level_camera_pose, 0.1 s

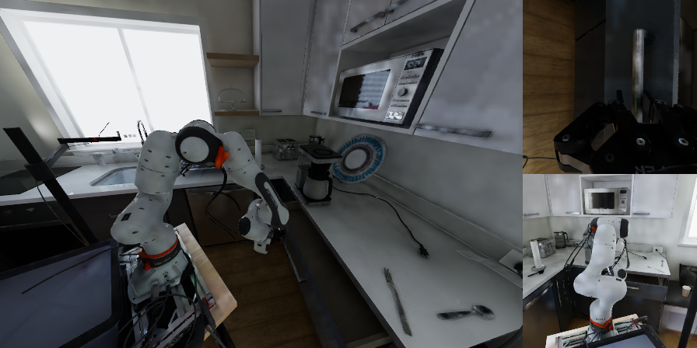R 113 697 582, 53 72 44, 75 -64 15, 32. Camera 619, 0 45 89, 100 0 0
R528674395553572544575436515032

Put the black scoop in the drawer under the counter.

R526672394553572545575436514034
